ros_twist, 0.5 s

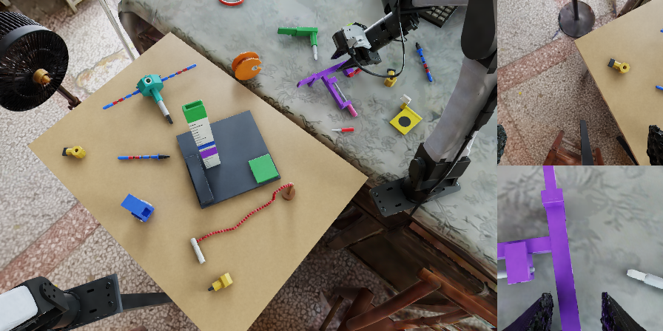R 368 -368 50, 16 62 -77, 98 1 22, 34. L 268 446 308, 45 0 -89, 2 -100 1, 94. Camera -83 15 709, 36 -10 -93, -32 -95 -2

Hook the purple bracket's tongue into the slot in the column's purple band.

right_twist: {linear: {x: -0.001, y: 0.011, z: -0.007}, angular: {x: 0.00, y: 0.00, z: 0.01}}
right_gripper: {position: 0.034}
left_twist: {linear: {x: 0.000, y: 0.000, z: 0.000}, angular: {x: 0.00, y: 0.00, z: 0.00}}
left_gripper: {position: 0.094}
